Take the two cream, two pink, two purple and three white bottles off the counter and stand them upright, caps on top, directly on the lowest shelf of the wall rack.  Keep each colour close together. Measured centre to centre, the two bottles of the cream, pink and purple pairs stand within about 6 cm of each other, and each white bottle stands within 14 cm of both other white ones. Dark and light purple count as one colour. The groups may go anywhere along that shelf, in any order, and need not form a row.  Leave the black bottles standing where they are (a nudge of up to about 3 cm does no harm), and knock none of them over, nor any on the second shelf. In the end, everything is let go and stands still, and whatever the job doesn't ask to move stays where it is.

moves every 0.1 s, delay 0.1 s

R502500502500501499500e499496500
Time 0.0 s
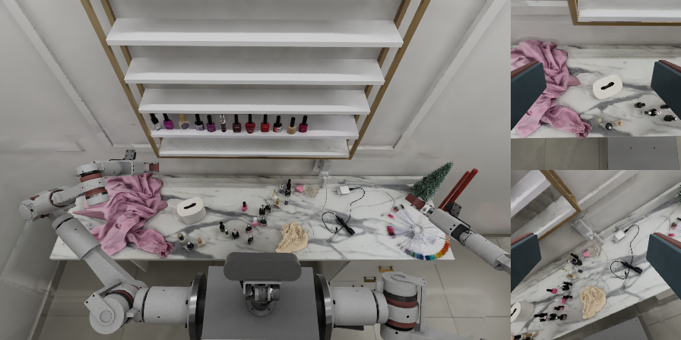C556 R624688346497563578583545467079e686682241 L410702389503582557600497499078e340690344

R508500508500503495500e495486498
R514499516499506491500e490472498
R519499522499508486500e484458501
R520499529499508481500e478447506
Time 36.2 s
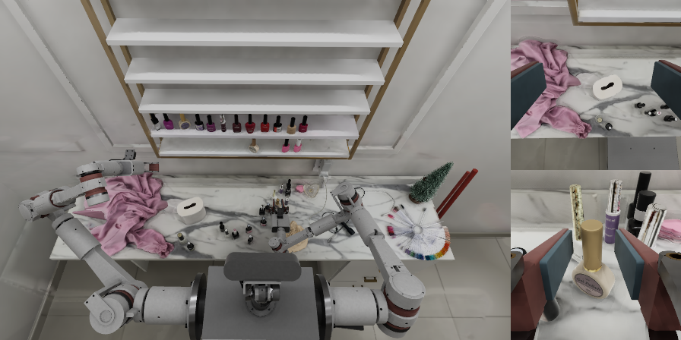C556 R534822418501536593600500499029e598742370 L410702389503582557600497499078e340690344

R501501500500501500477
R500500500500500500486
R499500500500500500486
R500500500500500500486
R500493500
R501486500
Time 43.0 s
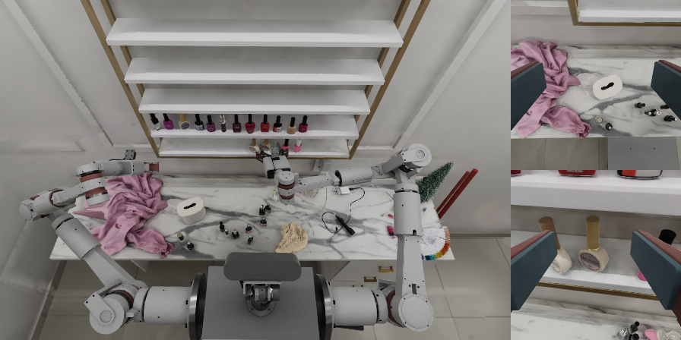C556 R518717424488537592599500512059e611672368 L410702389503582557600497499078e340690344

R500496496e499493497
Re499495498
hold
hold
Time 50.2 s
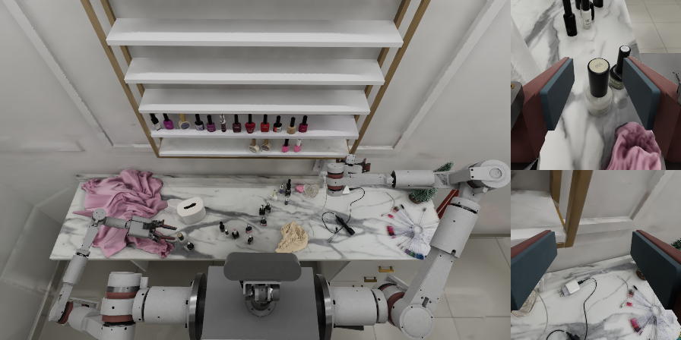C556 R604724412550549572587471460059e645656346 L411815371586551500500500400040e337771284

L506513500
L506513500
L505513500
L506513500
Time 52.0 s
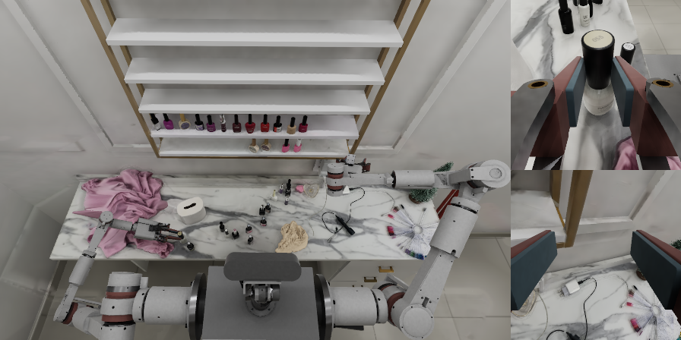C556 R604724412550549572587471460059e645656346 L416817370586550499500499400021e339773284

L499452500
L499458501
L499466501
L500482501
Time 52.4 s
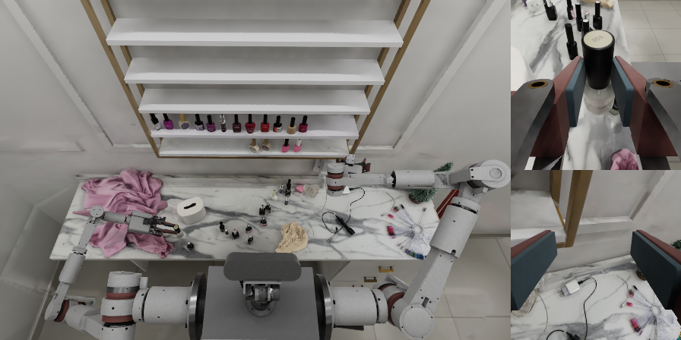C556 R604724412550549572587471460059e645656346 L416799370586550499500499400021e334768285

L500495501
hold
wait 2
L502501500500500501490e501501501
L507505502499500503490e505506506
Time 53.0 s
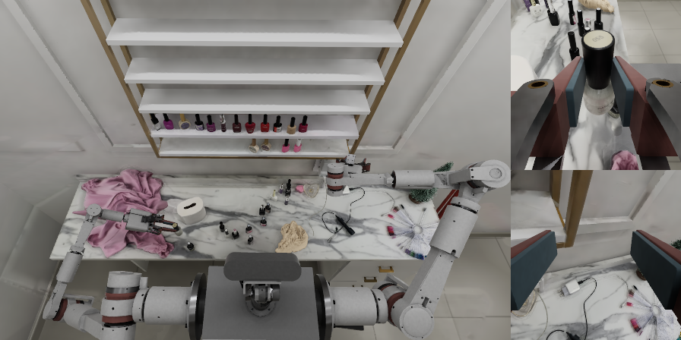C556 R604724412550549572587471460059e645656346 L416796371586551500500500400021e334767287

L513508504498500506490e510511514
L520508508498500509490e514515521
L524507513499499512490e519518528
L527504520500497513490e523519533
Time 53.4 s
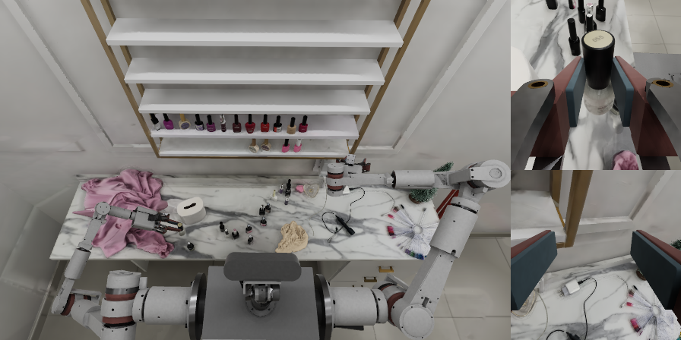C556 R604724412550549572587471460059e645656346 L421799373579561499502496400021e338771292

L529497526502494513490e526519537
L529490532505492513490e529517539
L529481536507489512490e531514541
L528471539509487509490e532510542
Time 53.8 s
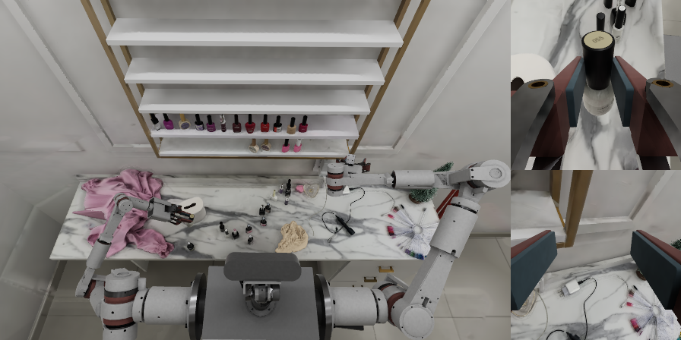C556 R604724412550549572587471460059e645656346 L432798385565576510514501401021e349779307

L527463538511486506490e532507540
L525459534511485504490e530504537
L522458529511486501490e527501533
L518460523510489499490e523499527
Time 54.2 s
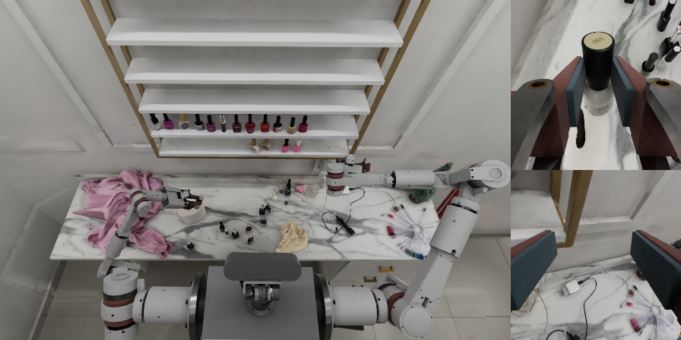C556 R604724412550549572587471460059e645656346 L442783401553578535535517408021e362781323

L513468516507492499490e518498521
L508480509505495499490e511498513
L504492503e504500504
L501499500
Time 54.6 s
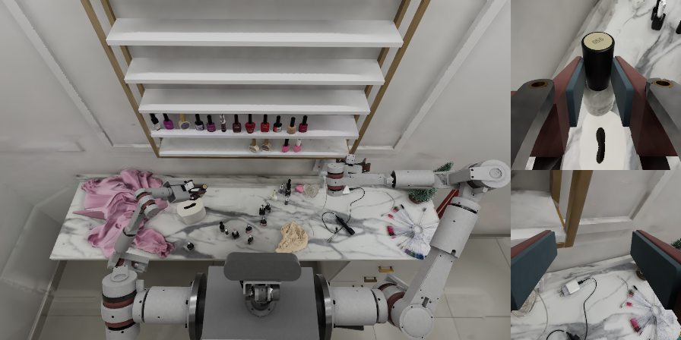C556 R604724412550549572587471460059e645656346 L446772407549573547545525414021e368781330

hold
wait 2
L500497503500498500490e503499504
L498491510500493500490e509498511
L495483519501487500490e518496520
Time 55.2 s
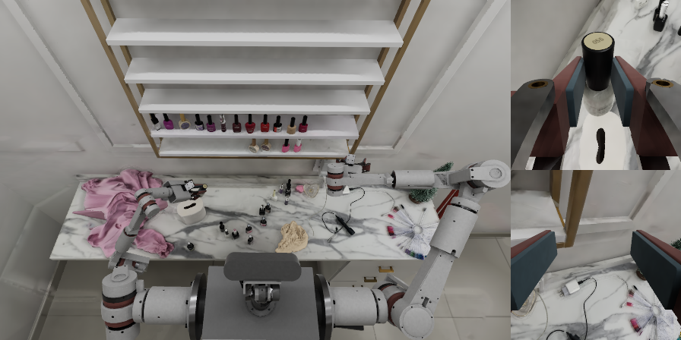C556 R604724412550549572587471460059e645656346 L446771408547573549548525416021e370781332

L493473526503481499490e526494527
L492462529504476497490e532491532
L491453528506472494490e537487536
L490446525507470491490e540483536
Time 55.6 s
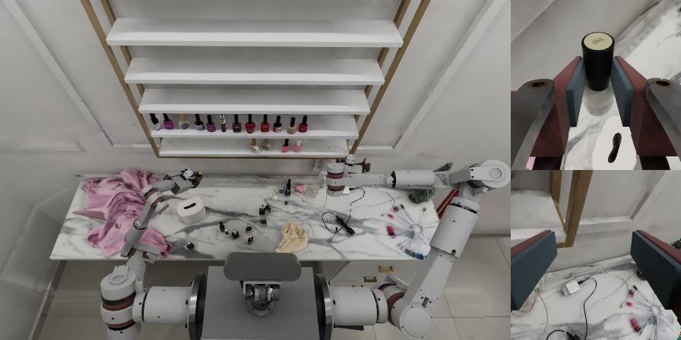C556 R604724412550549572587471460059e645656346 L441759419531570565574526438021e381778343

L491443517508470488490e541480534
L492442510509472486490e540478531
L493448504509475485490e537478526
L495455499508479485490e532480521
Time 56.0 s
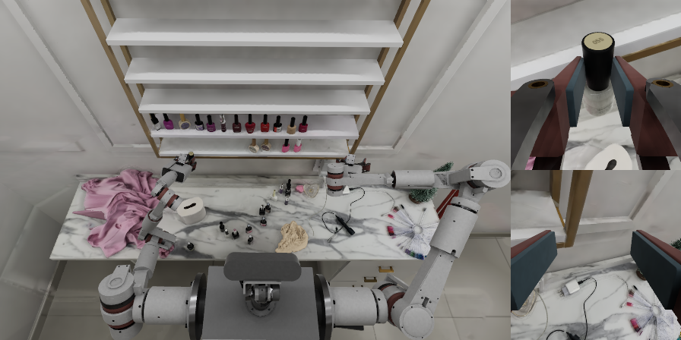C556 R604724412550549572587471460059e645656346 L436736425509558581597514479021e397770356

L497466496506484489490e524483516
L499479497504491493490e515489510
L501492499502497497490e506496503
hold
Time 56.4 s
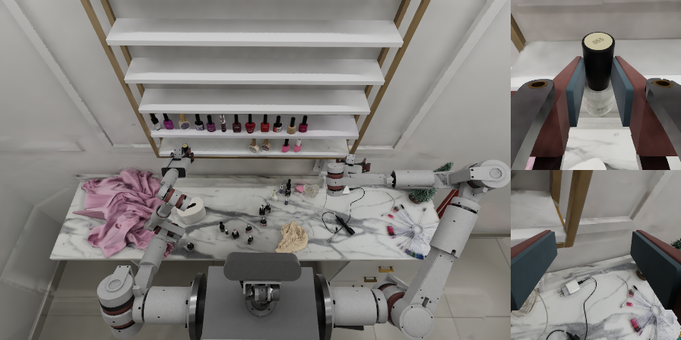C556 R604724412550549572587471460059e645656346 L435724424500551586600500500021e406764361

hold
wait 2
L500500506
L500499512500501501490
L500499514
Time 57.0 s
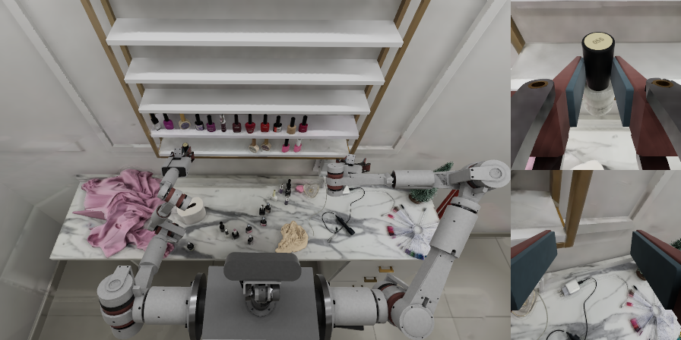C556 R604724412550549572587471460059e645656346 L436723426500550587600500500021e406764361

L500499514
L499500508e506501500
L499501508e507503499
L500503512
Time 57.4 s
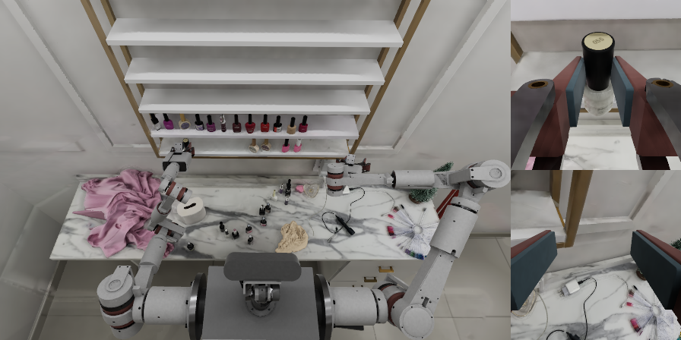C556 R604724412550549572587471460059e645656346 L435723431500550587600501500021e406764362

L500504514
L500504514
L500503512
L499505506
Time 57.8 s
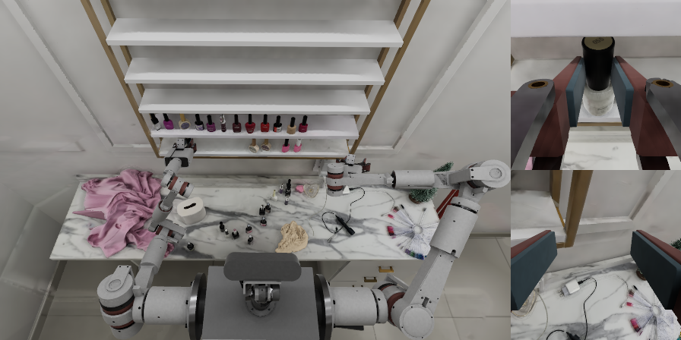C556 R604724412550549572587471460059e645656346 L436724436501550587600500499021e407765361

L499506503
L500505501e506506496
L500503500e508505497
L500502500499500500516
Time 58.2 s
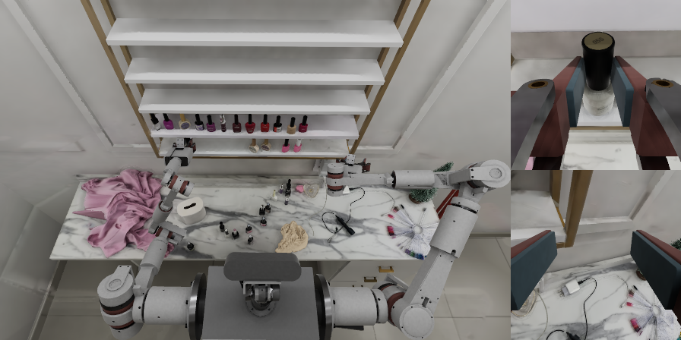C556 R604724412550549572587471460059e645656346 L435725437500550587600501500021e407767360

L500501500500500500516
L500500500500500500514
hold
hold
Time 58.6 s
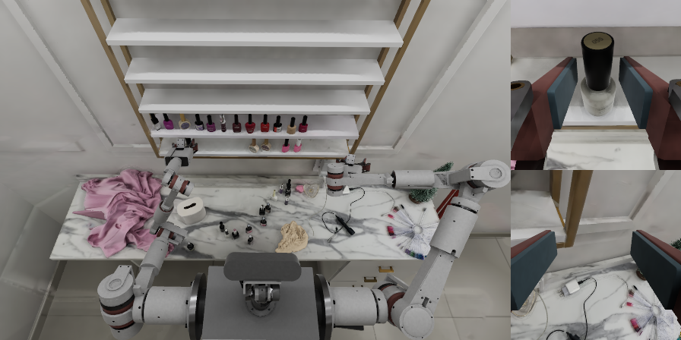C556 R604724412550549572587471460059e645656346 L435726438500550587600501500034e408767360

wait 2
L500494490
L500487480
L501479471501501500526
L501476465501500500526
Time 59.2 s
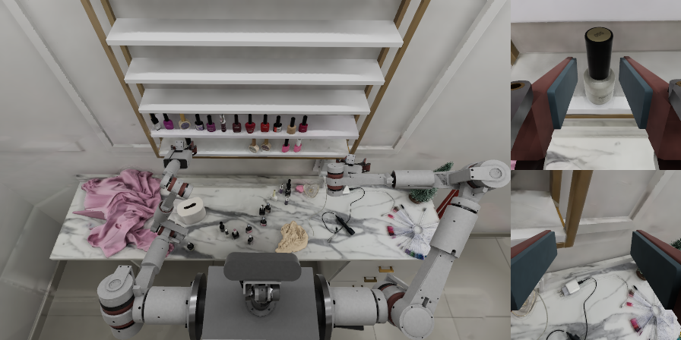C556 R604724412550549572587471460059e645656346 L435723432500551586600501500038e409765361

L502484479501500500517
L502494495
hold
hold
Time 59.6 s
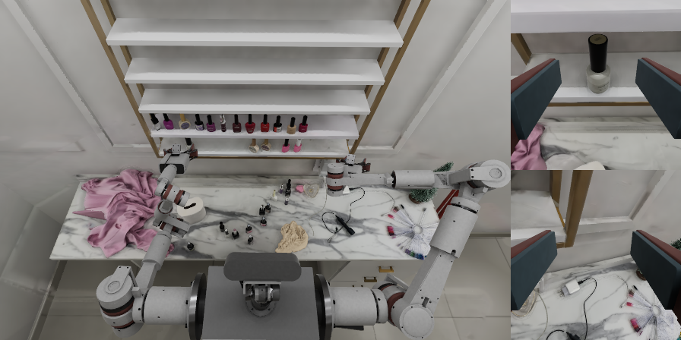C556 R604724412550549572587471460059e645656346 L435717424500550587600501499059e412760364

L501503500499501500500e501502499
L504510500497504501500e502507496
L507521500495507503500e502514491
L509532500494510504500e503521486
L512541498492513504500e505527481
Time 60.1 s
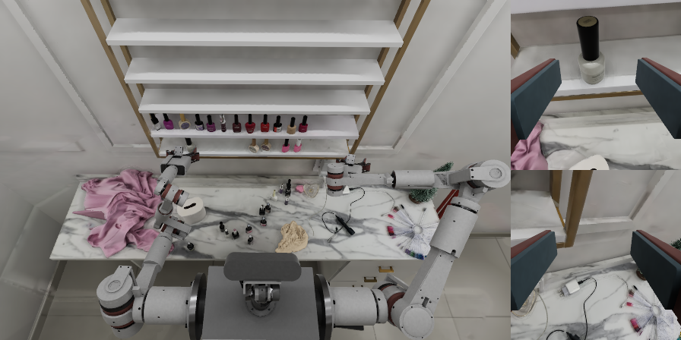C556 R604724412550549572587471460059e645656346 L437724424505554584600504491059e413764362

L515550495491516504500e507531476
L517555492490519504500e507534471
L519560487490521504500e508535467
L520562483491522502500e509537462
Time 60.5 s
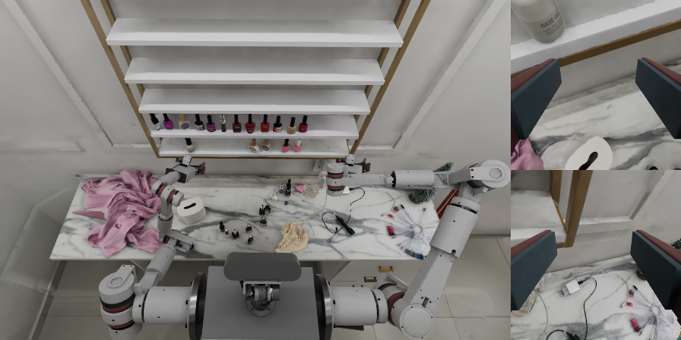C556 R604724412550549572587471460059e645656346 L444745422521565573593509464059e415777351

L521564478492522500500e510537457
L521563473493523499500e510535453
L520561469495523497500e510533450
L519557466497521495500e511530446
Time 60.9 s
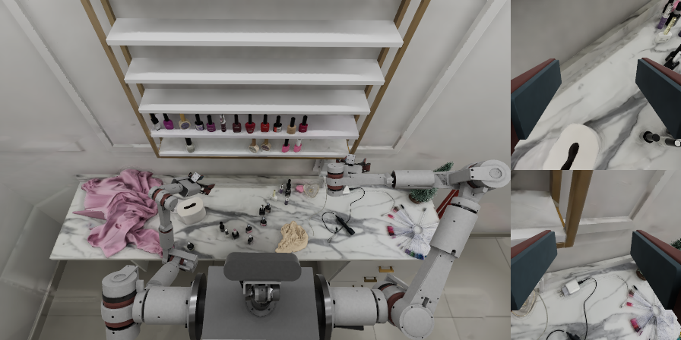C556 R604724412550549572587471460059e645656346 L453770412543572554574505433059e419791333

L518553463498519494500e511526445
L516548461499518492500e511522445
L513543461500516491500e510518446
L510538463502513491500e510514447
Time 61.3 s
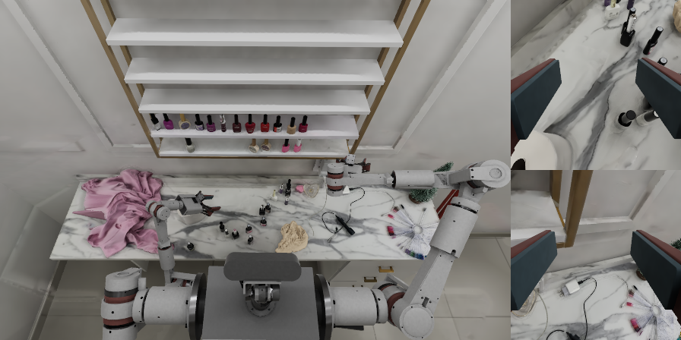C556 R604724412550549572587471460059e645656346 L461791396564567537551499414059e423802311

L508533465503510492500e510510449
L506528467503508492500e509507453
L504523470503506493500e508504459
L502519475502504494500e507502465
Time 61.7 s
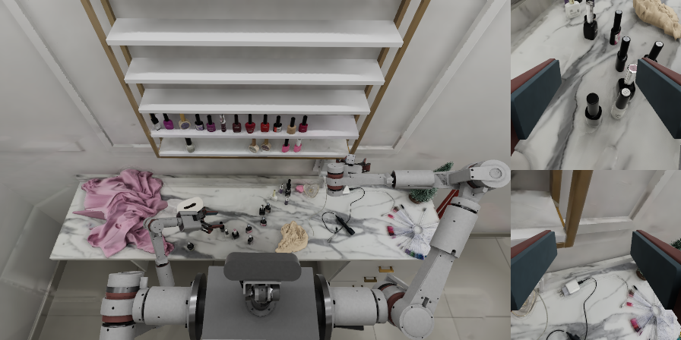C556 R604724412550549572587471460059e645656346 L464804382577557530537499407059e426806291

L501514480502503495500e505501472
L500510486502501497500e504500479
L500506491e503500487
L500503496e501500495
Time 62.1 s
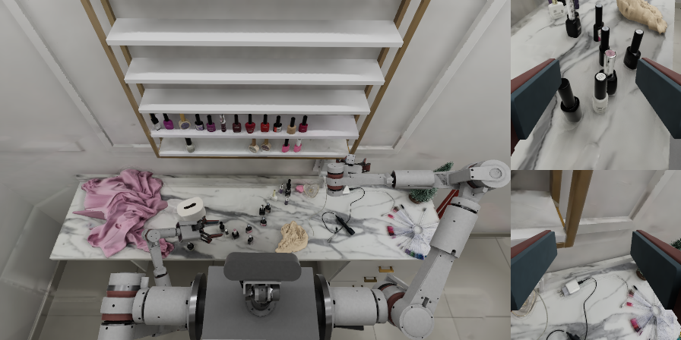C556 R604724412550549572587471460059e645656346 L464809375581552528533500406059e428806280

hold
hold
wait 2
L503505501501501499469
L506510502501501499469
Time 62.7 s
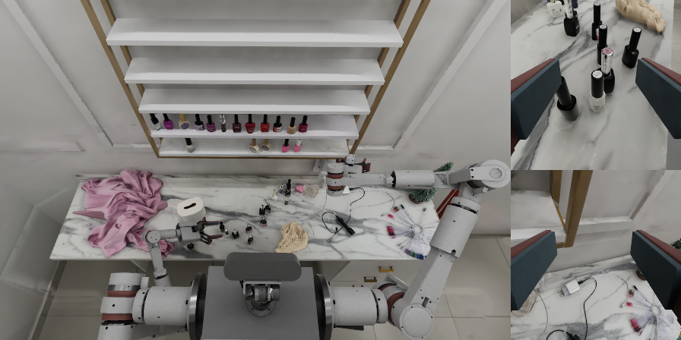C556 R604724412550549572587471460059e645656346 L464810375581551529533500406055e428806279

L507512502500500499478e483502487
L508512502e476502485
L504512499
L504511500
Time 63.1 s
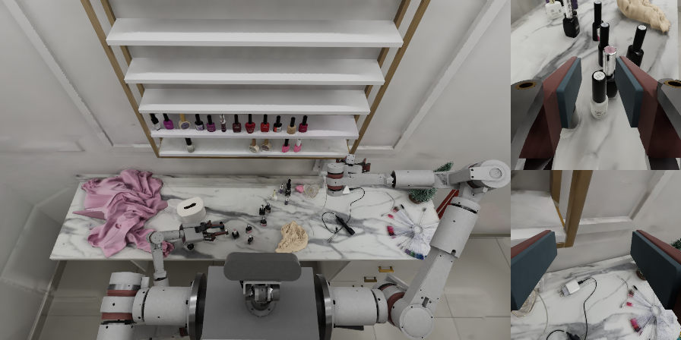C556 R604724412550549572587471460059e645656346 L467814376582549529533500406028e424807275

L505512502e487500492
L506513501e482501491
L506514499
L504511501
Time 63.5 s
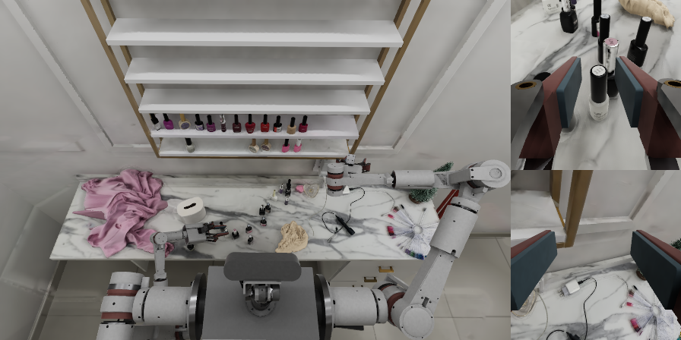C556 R604724412550549572587471460059e645656346 L470819377582549529533500406028e420807272

L503507501
L502505501e486500496
L501503500500500500472e485500496
L501503498500500500472
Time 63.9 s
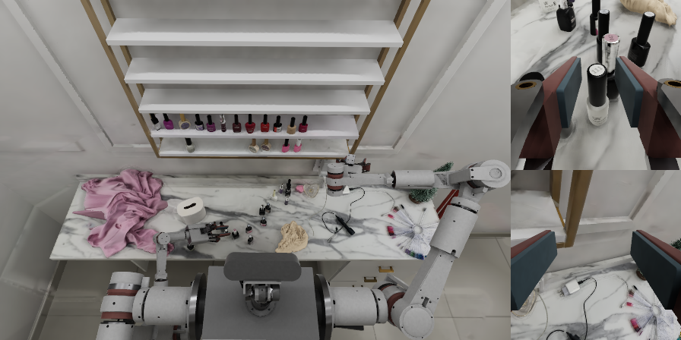C556 R604724412550549572587471460059e645656346 L472821377582549529533501406022e418807271

L500501499499500500483
L500500499499500500487
L500500500500500500487
L500500500500500500487
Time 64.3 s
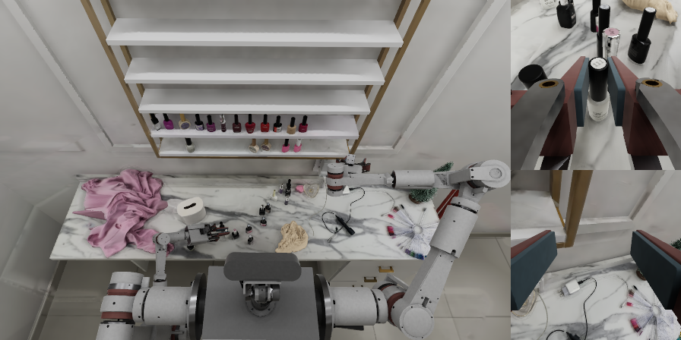C556 R604724412550549572587471460059e645656346 L471822377582549529533500406014e416807271

L500493500
L500486500
L500473501
L500461501e488501515
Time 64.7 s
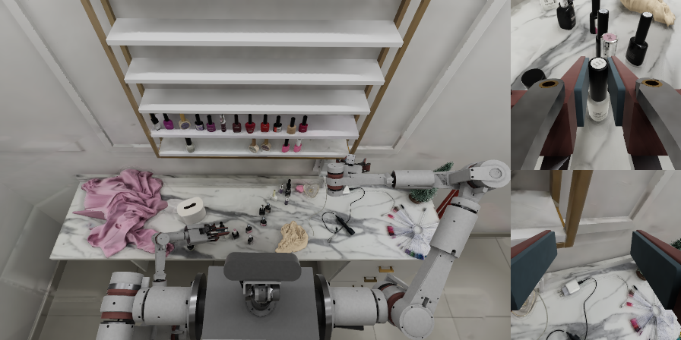C556 R604724412550549572587471460059e645656346 L471818376582550528533499406014e416807272

L500453501e486501521
L499452500
L500458502
L500465502
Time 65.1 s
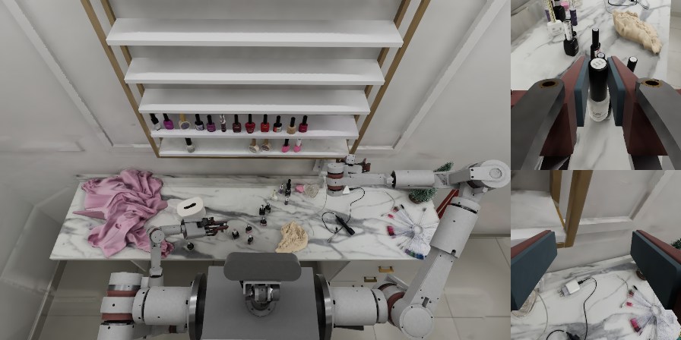C556 R604724412550549572587471460059e645656346 L471800376582549528534498406014e413807280

L500481501
L500494501
hold
hold
